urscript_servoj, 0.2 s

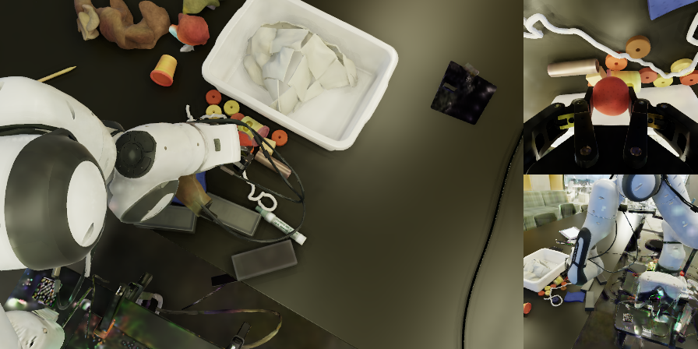R joints 31 47 -6 -128 48 206 -7, 571 94 86, 51 -18 -84, 26 96 -4, 43. Camera 286 -114 1029, 25 14 -96, 48 -88 0
servoj([0.5418, 0.8207, -0.1007, -2.2351, 0.8408, 3.6038, -0.1179])
rq_move(131)

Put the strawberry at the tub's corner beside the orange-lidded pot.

servoj([1.0753, 1.0918, -0.5621, -2.0779, 1.1634, 3.1841, 0.1769])
rq_move(248)
